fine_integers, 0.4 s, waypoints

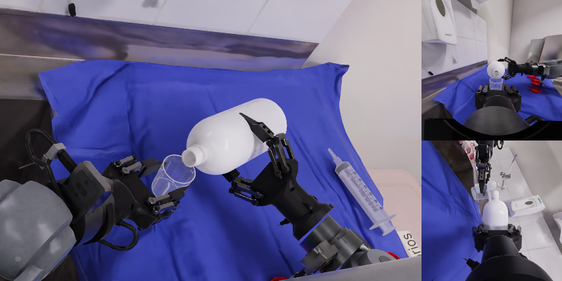R 469 -309 120, 90 43 -1, 8 -15 99, 82. L 408 -199 99, 41 -87 -26, -91 -42 0, 47. Camera 4 213 702, 51 -55 -66, -34 -84 43
46871,-30918,12049,11229,14824,16394,8170,40848,-19880,9940,17550,-11174,13451,4672

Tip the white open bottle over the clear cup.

47020,-31163,14365,9443,15376,14943,6636,40851,-19864,9933,17540,-11177,13456,4392
